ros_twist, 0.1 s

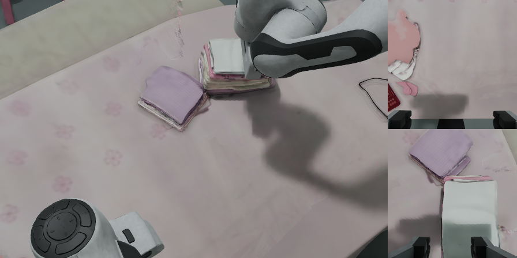R 649 -221 229, 21 -11 -97, 84 -49 23, 39. L 329 322 308, 2 0 -100, -1 -100 0, 78. Camera 128 291 1019, 43 -30 -85, -56 -83 0

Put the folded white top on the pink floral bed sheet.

right_twist: {linear: {x: 0.000, y: 0.000, z: 0.000}, angular: {x: 0.00, y: 0.00, z: 0.00}}
right_gripper: {position: 0.039}
left_twist: {linear: {x: 0.000, y: 0.000, z: 0.000}, angular: {x: 0.00, y: 0.00, z: 0.00}}
left_gripper: {position: 0.078}
